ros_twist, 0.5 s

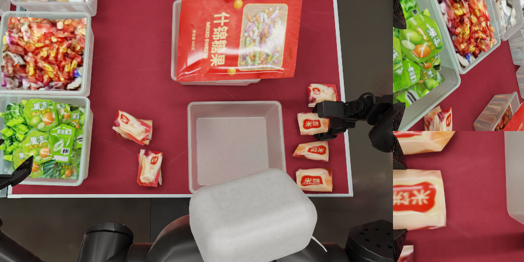R 368 -350 22, 0 31 -95, 100 0 0, 74. L 262 567 234, 71 -36 -61, -47 -88 -3, 92. Camera 151 67 1124, 17 0 -99, 0 -100 0

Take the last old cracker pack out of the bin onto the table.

right_twist: {linear: {x: 0.004, y: 0.000, z: -0.005}, angular: {x: 0.01, y: -0.01, z: 0.01}}
right_gripper: {position: 0.090}
left_twist: {linear: {x: 0.000, y: 0.000, z: 0.000}, angular: {x: 0.00, y: 0.00, z: 0.00}}
left_gripper: {position: 0.092}
